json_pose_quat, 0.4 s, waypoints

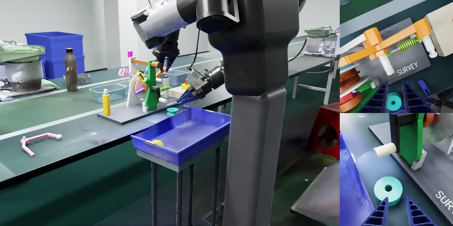R 325 -28 51, 47 74 -47, 86 -49 9, 28. L 437 -44 177, 32 -13 -94, -37 -93 0, 24. Camera -569 1004 473, 64 -69 -33, -73 -68 1
{"right": {"position": [0.325, -0.028, 0.051], "rotation": [0.224, -0.729, -0.451, -0.463], "gripper": 0.028}, "left": {"position": [0.437, -0.044, 0.177], "rotation": [0.034, 0.966, -0.188, 0.172], "gripper": 0.024}}

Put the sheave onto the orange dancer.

{"right": {"position": [0.308, -0.028, 0.047], "rotation": [0.250, -0.752, -0.429, -0.433]}, "left": {"rotation": [0.030, 0.967, -0.186, 0.173], "gripper": 0.025}}
